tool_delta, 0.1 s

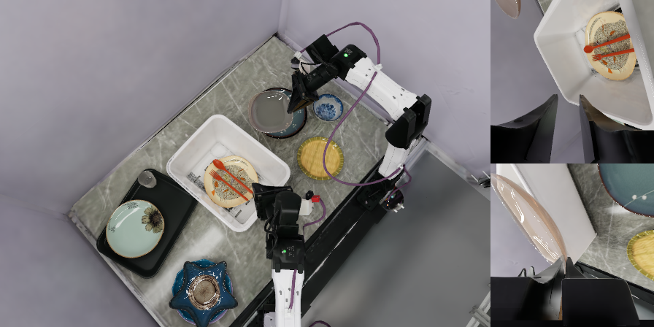R 151 886 477, -68 71 -21, 69 71 16, 4. L 38 850 191, -12 66 74, 10 75 -65, 30. Camera 1119, 0 95 30, 100 0 0

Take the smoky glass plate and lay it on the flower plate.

R457451507497522520496 L500500500500500500499
